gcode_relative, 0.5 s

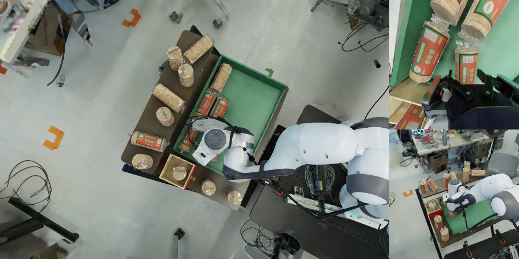R 629 141 36, -2 0 -100, -82 -57 1, 78. Camera 655 237 1225, 6 -11 -99, -85 -52 0

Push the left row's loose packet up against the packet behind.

G91 G1 X-0.1 Y-0.4 Z0.4 A0.1 B-0.3 C0.0 S37.9
